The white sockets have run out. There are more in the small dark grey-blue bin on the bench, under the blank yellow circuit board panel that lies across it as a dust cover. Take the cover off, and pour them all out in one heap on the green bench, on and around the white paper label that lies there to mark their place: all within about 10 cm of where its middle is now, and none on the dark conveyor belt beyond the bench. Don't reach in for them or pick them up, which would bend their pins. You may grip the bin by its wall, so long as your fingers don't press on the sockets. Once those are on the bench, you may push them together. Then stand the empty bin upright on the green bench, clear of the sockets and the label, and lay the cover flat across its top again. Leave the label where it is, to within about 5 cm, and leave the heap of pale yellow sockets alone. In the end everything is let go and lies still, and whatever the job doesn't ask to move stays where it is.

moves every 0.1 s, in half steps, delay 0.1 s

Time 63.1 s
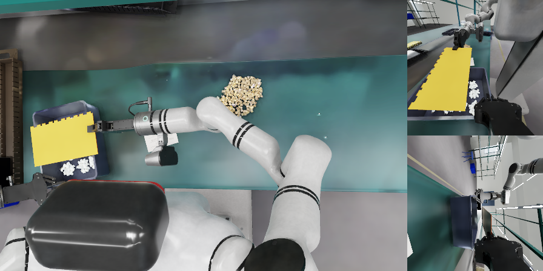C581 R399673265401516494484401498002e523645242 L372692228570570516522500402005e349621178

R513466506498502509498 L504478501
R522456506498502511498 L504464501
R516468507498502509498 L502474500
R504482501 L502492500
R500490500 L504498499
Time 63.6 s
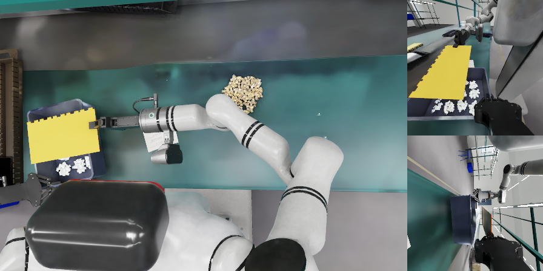C581 R403668267401512495489401499002e527644241 L372688228570570516522500402005e348619177

R498488500 L504498499
R498488500 L504498499
R498488500 L504498499
R498492498
R498494498
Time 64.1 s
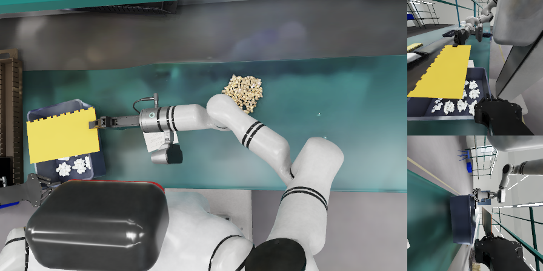C581 R403667267401511495489401500002e527644241 L372687228570570516522500402005e348619177

R498496500
hold
hold
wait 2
R525498501500506500498
R548496505500510498498
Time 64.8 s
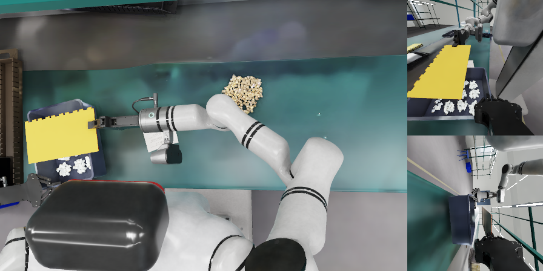C581 R404666266401510496490400500002e528644240 L372687228570569516522500402005e348619177

R567504512499514496498
R576506514502518498498
R569508509502516498498
R569508507500516498498
R573506510500516498498
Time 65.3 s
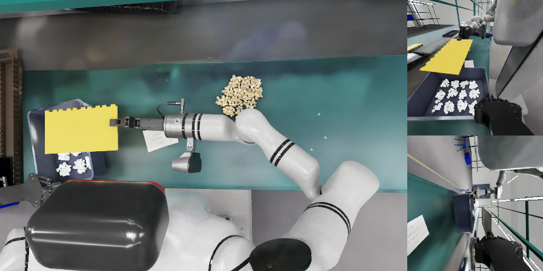C581 R420665268401510508490400501002e541643229 L372687228570569516522500402005e348619177

R569508511500514498498
R569508507500514500498e524496434
R570506505498516500498e521496427
R566510504498514498498
R566508504500514498498
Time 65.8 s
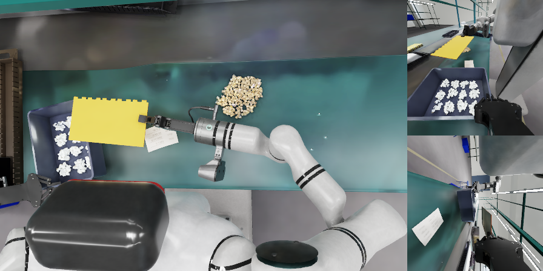C581 R439666271403510522490401502002e549641212 L372687228570569516522500402005e348619177

R573508506500516498498
R566508506500514500498
R566508506500514500498 L509488504494498499495
R570510505498516498498 L516474507488494500495
R568512503498516498498 L514472508488494502495
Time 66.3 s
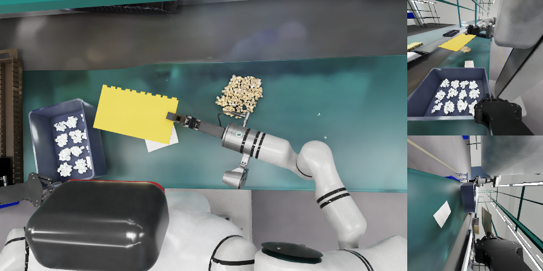C581 R454666272406510533491400503002e551638201 L374686228571569514523496403005e348618177

R568510503498514500498e493492454 L518466511482492501495
R570510505498514500498e492492457 L528458517478490500495
R564510504498514498498 L528458519482492501495
R564508502498514500498 L528460519482492501495
R570510505500516500498 L532458520480490500495
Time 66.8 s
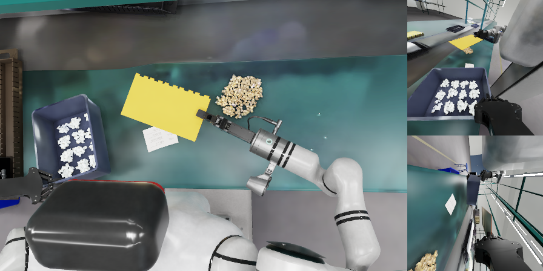C581 R471668274411510545491400504002e551635191 L381676231570571507532478408005e345614178

R566512504498514498498 L531460523482492499495
R566508504498514498498 L531460525480492500495
R570508505500516500498e492496477 L536458528477490498495
R560510503500514500498e490500481 L531464525483492497495
R553508502498512500498 L531464525481490497495
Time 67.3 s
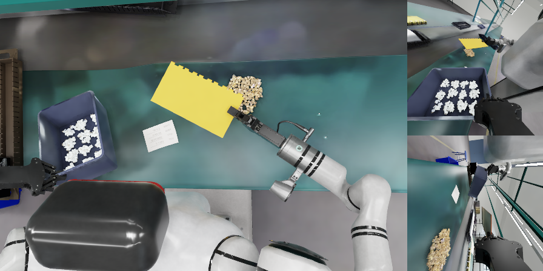C581 R490670276419510558491401506002e551633185 L392664237572570499540457419005e339609186

R560504505498512500498 L540458529475488497495
R549506503500510498498 L531468525485492497495
R545506502500510498498 L530470527485492495495
R551506502500512500498 L541466531475486495495
R539506503500508500498 L532472529485492497495
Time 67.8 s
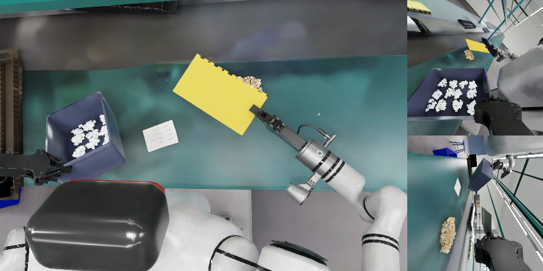C581 R504671277426510566492401507002e550632183 L402655243576565493547438437005e335606197

R533504500498506500498 L532476529485492495495
R541502502500508500498 L543472534474484493495
R533504502500508498498e493504497 L532478530485490495495
R527504501500506498498e491506496 L534482528485490495495
R529502501500506500498 L546478536476482492495
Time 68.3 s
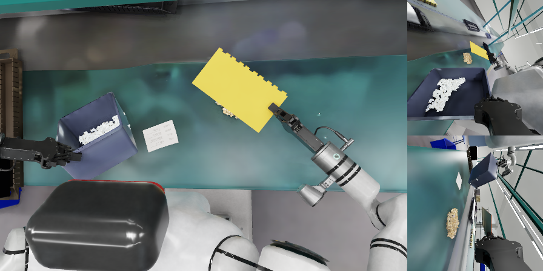C581 R511671278429511570492401507002e550632182 L410649249580559489548427452005e333605207

R523504502 L532482530487490494495
R518502501498504500498 L533486532486488492495
R525502501500506500498 L546484540476482490495
R529502503 L559480542473480489495
R525502501500504500498 L560482539474478491495
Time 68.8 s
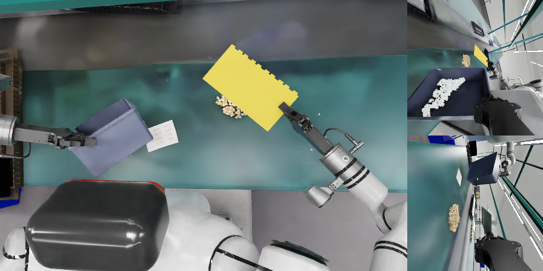C581 R517672278433510573493401508002e550632182 L421645257585551489548416476005e334606216

R519500503 L564488528473478497495
R515500501500504500498 L569492521474480503495
R510500500 L543496514488488502495
R508502500 L541500514487488505495
R508502500 L556506516475482509495
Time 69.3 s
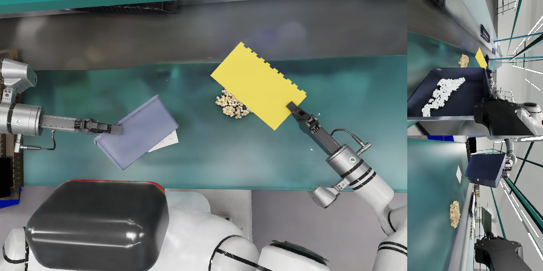C581 R521672279435510575493401508002e550632183 L438643262587549493549413508005e335606226

R506500501 L541500511489490506495
R506500501 L538502515489490506495
R506500501500502498498 L550510517477484508495e520494553
R504500499 L558508517477486506495e526496562
L556510518477486506495
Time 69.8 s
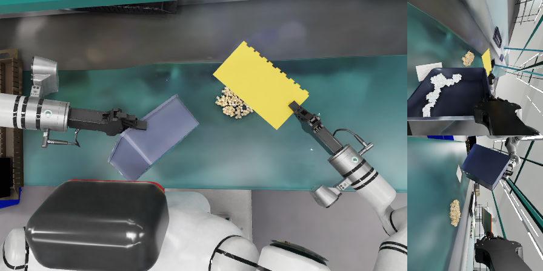C581 R522672279435510576493401508002e550632183 L451645264585553493552421532005e339603237

R504502499 L547514522476484505495
L541512525478484502495
L526512530477482498495
L514510530479484496495
L490506534482480489495
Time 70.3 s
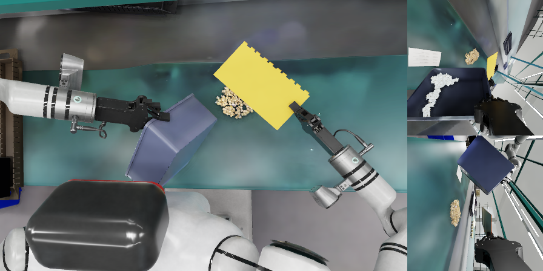C581 R523672279436510576493401508002e550632183 L458649269585553493547432557005e343605244

L474498535489478484495
L462500534489474484495
L459498530491474483495
L458500526493474485495
L456500525495472485495
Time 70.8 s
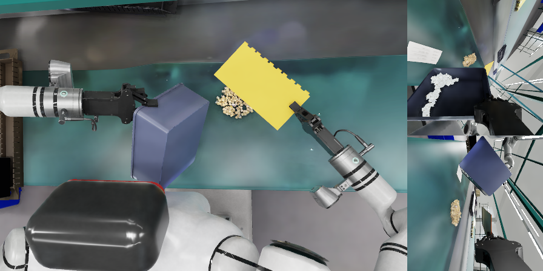C581 R523672279436511576493401508002e550632183 L451649276591541505527432568005e340611233

L457500518495472485495
L456502517495472485495
L454502513495474485495
L453504511495474483495
L453506509495474483495
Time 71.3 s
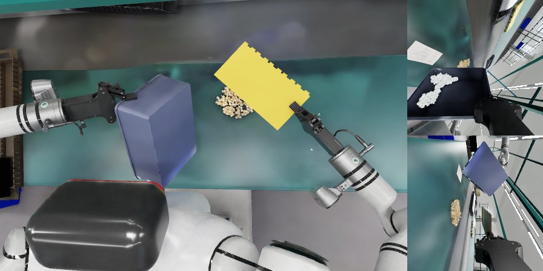C581 R523672279436511576493401508002e550632183 L438649280592527527499432573005e338619212

L452508507495474483495
L452508505495476483495
L451510501494476481495
L453508497496476480495
L454508495496476480495
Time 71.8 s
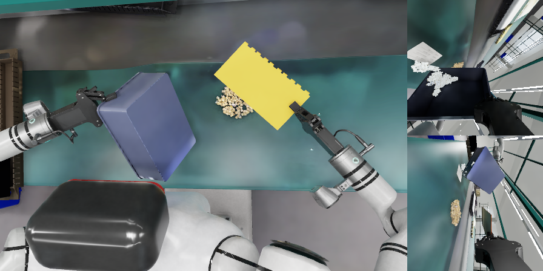C581 R523672279436511576493401508002e550632183 L426652280588514546473436572005e345626193

L455508490498476480495
L457510488500476480495
L458510484498478480495
L458510482500478480495
L459510479502478479495
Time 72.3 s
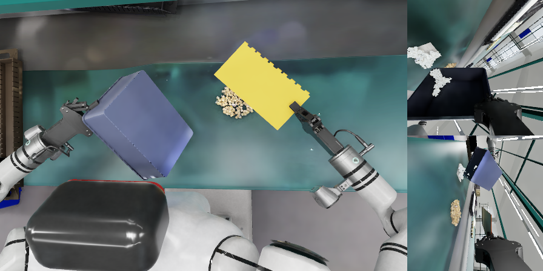C581 R523672279436511576493401508002e550632183 L415654277578500563449442563005e357631179

L461510477502478479495
L462508473504478479495
L464508470504478481495
L468506470504480481495
L469506467506480478495
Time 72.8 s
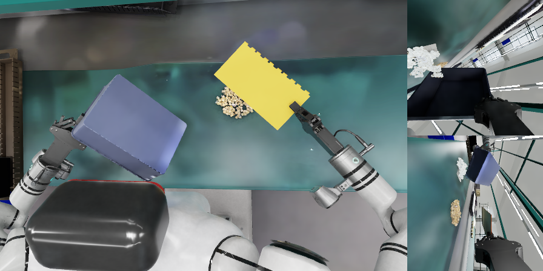C581 R523672279436511576493401508002e550632183 L405657270563485577428450549005e369634171

L484502481504488487495
L488500482504490489495
L483500477506488489495
L486504478504488487495
L493500487502494491495
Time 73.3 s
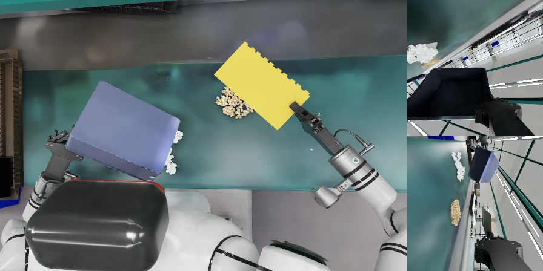C581 R523672279436511576493401508002e550632183 L400658264550475583418457537005e376637170

L496500489503496493495
L495500487503496493495
L495500487503494493495
L495500487503494493495
L495502487503496493495
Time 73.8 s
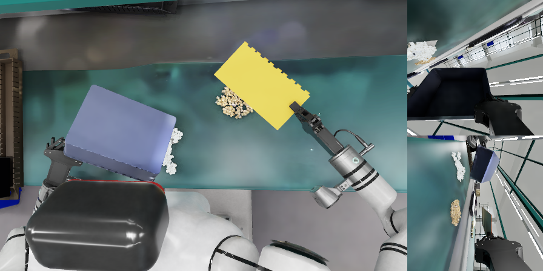C581 R523672279436511576493401508002e550632183 L398658261545471584414460532005e379638170

L495500487505496493495
L499498494
hold
hold
hold
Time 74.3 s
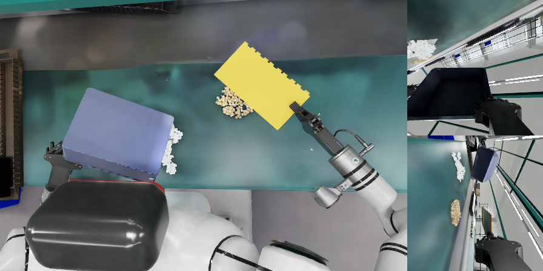C581 R523672279436511576493401508002e550632183 L397659259542468585412463529005e380639171

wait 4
L501488504502502510495
L502474510505506517495
L500464510509510527495
L502460510512512532495
L503462506515512534495
L506468501516514532495
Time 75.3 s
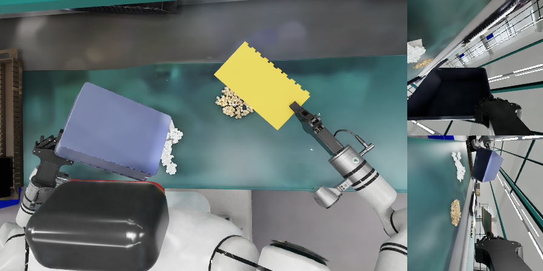C581 R523672279436511576493401508002e550632183 L398649262556470577426440531005e373635170

L506472497520516529495
L505474495522518528495
L505478495523518526495
L505482493523520524495
L502484491521520524495
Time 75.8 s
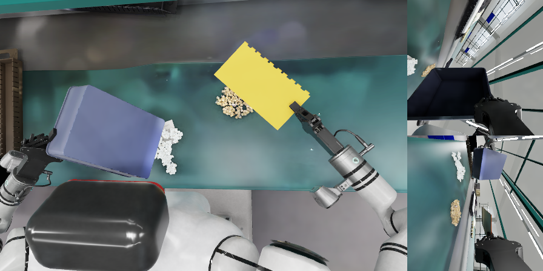C581 R523672279436511576493401508002e550632183 L399643261572472563445421527005e364634175

L500486492521520524495
L499488494521522524495
L499488494521522526495
L498488490523520526495
L497492486523520524495
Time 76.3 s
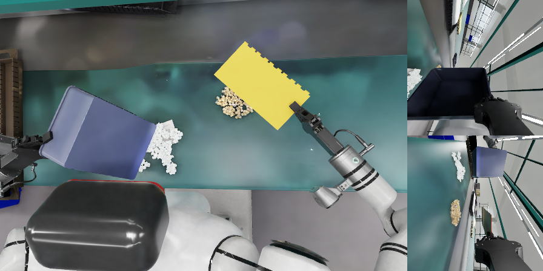C581 R523672279436511576493401508002e550632183 L400639258589480541472405516005e353631185

L497494484523520524495
L497494484523520524495
L495496483523518524495
L494498481523518524495
L492502479523520524495
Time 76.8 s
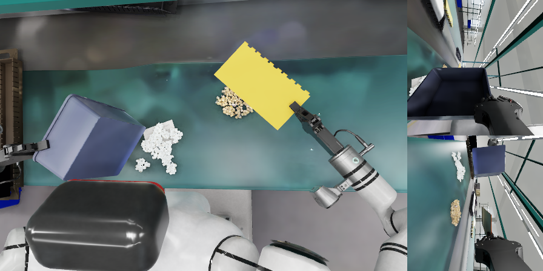C581 R523672279436511576493401508002e550632183 L399637253597493522494400498005e345627193

L492502479525520524495
L490506481523518524495
L490508480523520524495e473462517
L488512480525520524495e473458517
L486512480523520524495
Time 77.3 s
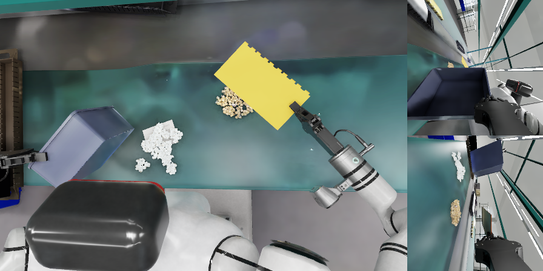C581 R523672279436511576493401508002e550632183 L397639247599509505510403477005e340621198

L484516479523520522495
L480518479525520522495
L478522480525518522495
L476524480526518519495e484462503
L474530479526518519495e484460501
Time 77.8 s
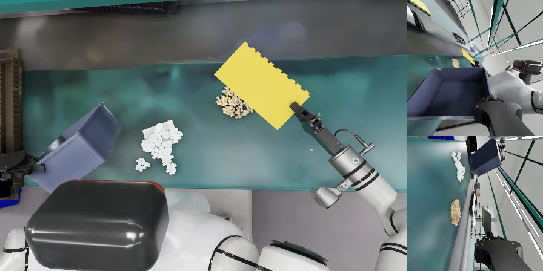C581 R523672279436511576493401508002e550632183 L393644241595529491521415452005e337615201

L470532481526518519495
R474500501500494500498 L470538481528518519495
R447502500500488502498 L472540479528516517495
R428502497500482502498 L476538480525512514495e496474480
R426502498500482502498 L481536485521510512495e496472480
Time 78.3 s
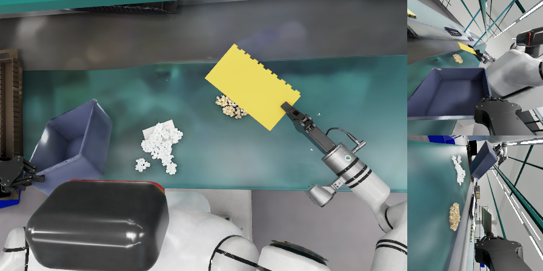C581 R516672278431510572493401507002e550632183 L386653235588546485522434428005e335610200

R431500499500484502498 L482532489519508513495
R428502497500484500498 L482534489520508510495
R426502498500484500498 L481538487522508510495
R428502497500484502498e487520515 L484538489520508510495
R430502497500484502498e485522517 L482538491520508508495e503492481
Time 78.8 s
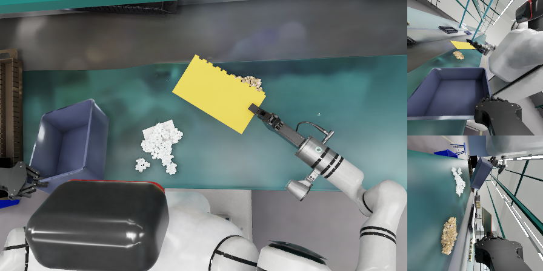C581 R498673278421510561492401506002e549635186 L382662231581557487520452415005e335607195

R426500496500482502498 L481540496524508508495e503494483
R428500495500482502498 L478540494520508508495
R430500495500484500498 L479540496522508508495
R428500495500484500498 L480542500524508508495
R430500495502484502498 L480542500522506506495
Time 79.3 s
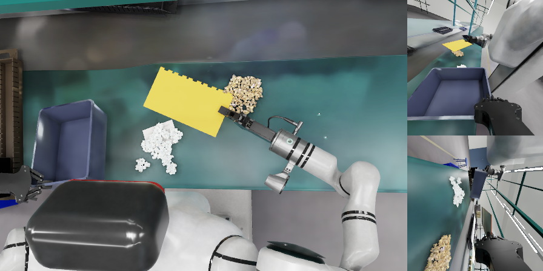C581 R478674276412510547492400505002e547640192 L376674229576565493513474404005e337609190

R430500495502484502498e481524528 L480542504522506506495
R425500492500482502498 L481544506523506506495
R427498494500482502498 L481542506523506506495
R429498491500484502498 L489542504517502503495
R427500492502484502498 L494540503513500502495
